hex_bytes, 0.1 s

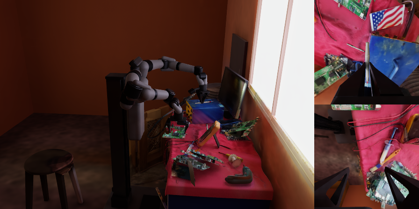R 126 751 1566, -3 100 0, 99 3 -14, 89. L 332 689 1946, 0 100 -1, -34 1 94, 10. Base. Camera 876, 0 34 94, 100 0 0

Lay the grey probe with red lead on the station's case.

80080080080080080003C7DB8C88617E98088ACF55800800800
